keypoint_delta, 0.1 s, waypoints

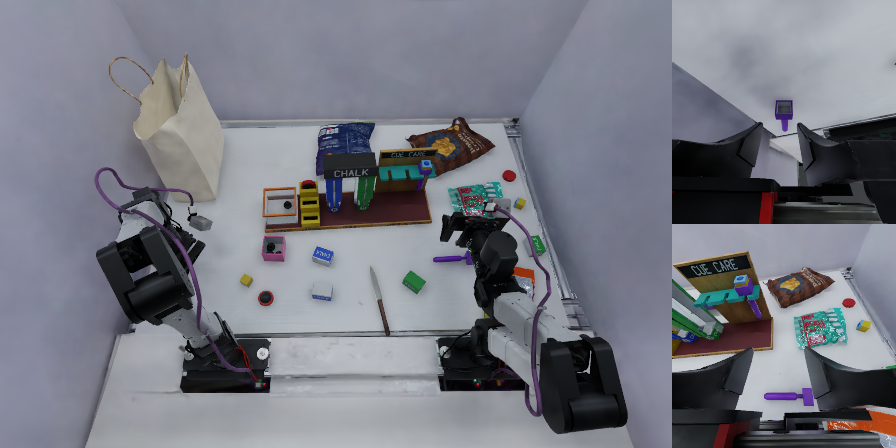R 317 819 482, -4 16 99, 99 12 2, 80. L -419 894 364, -3 100 -2, 90 2 -44, 53. Camera 954, 0 87 49, 100 0 0

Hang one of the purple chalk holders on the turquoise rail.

R500500500 L501500497501498498509502494
